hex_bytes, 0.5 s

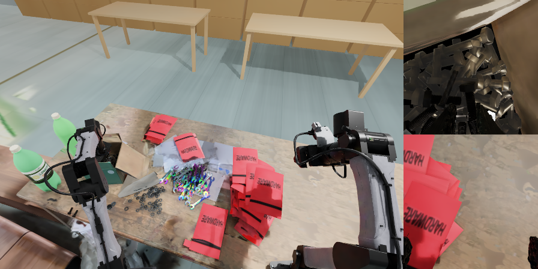R 375 544 415, -4 87 49, 100 1 6, 94. L -493 790 604, -20 95 22, 29 -16 95, 19. Camera 867, 0 71 70, 100 0 0

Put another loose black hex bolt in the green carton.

8008008008008008000008027F97FE800800800C92
